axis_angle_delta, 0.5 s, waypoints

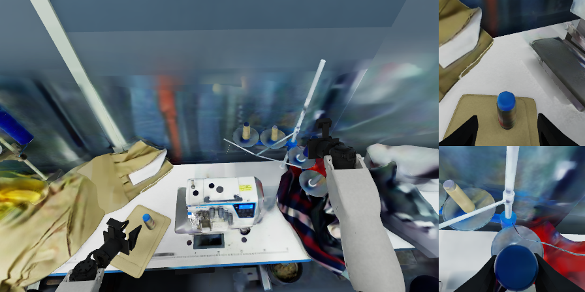R 707 -302 386, 82 -2 -57, 4 -99 10, 34. L 470 384 180, 85 -32 -41, -35 -94 0, 55. Base. Camera 157 60 1001, 66 0 -75, 0 -100 0

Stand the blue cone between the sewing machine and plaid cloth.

right position: -6.2 -0.4 -0.2; rotation: 0.95 0.31 -0.05 0.4; gripper: 2.1
left position: -0.8 0.3 1.3; gripper: 5.6
base: 0.0 0.0 0.0
